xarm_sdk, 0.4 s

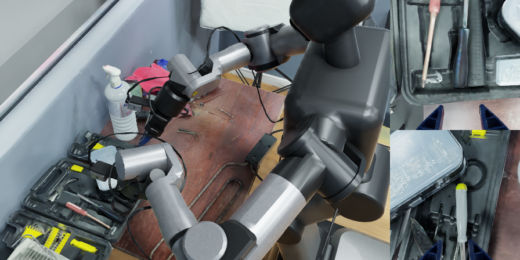R 504 85 101, 44 34 -83, 27 -93 -24, 22. L 431 325 140, 37 2 -93, 5 -100 0, 32. Camera 22 746 1131, 26 -58 -77, -91 -41 0
right.set_servo_cartesian([503.8, 85.3, 100.7, -163.9, -30.5, 8.0])
right.set_gripper_position(184)
left.set_servo_cartesian([430.8, 325.1, 139.7, 179.8, -21.7, 3.0])
left.set_gripper_position(264)

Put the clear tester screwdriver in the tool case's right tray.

right.set_servo_cartesian([497.3, 78.9, 136.8, -163.5, -31.1, 8.0])
right.set_gripper_position(190)
left.set_servo_cartesian([431.1, 325.2, 139.9, 179.8, -21.6, 3.1])
left.set_gripper_position(265)
